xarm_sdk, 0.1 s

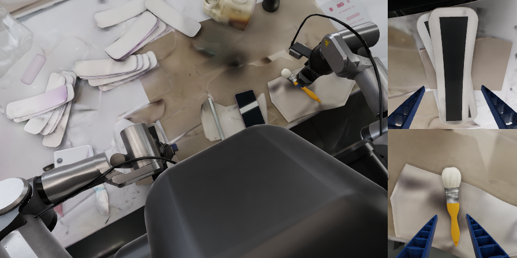R 241 -518 47, -1 0 -100, 30 -95 0, 49. L 237 80 57, -1 0 -100, 14 99 0, 94. Camera 138 -11 905, 15 -8 -99, -46 -89 0
right.set_servo_cartesian([241.4, -517.7, 46.8, -179.8, 0.3, 17.6])
right.set_gripper_position(414)
left.set_servo_cartesian([237.0, 79.9, 56.5, 180.0, -0.4, 171.8])
left.set_gripper_position(792)

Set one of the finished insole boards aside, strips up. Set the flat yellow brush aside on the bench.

right.set_servo_cartesian([241.2, -517.8, 46.1, -179.9, 0.2, 17.5])
right.set_gripper_position(403)
left.set_servo_cartesian([238.6, 79.7, 56.3, 179.9, -0.2, 171.5])
left.set_gripper_position(801)
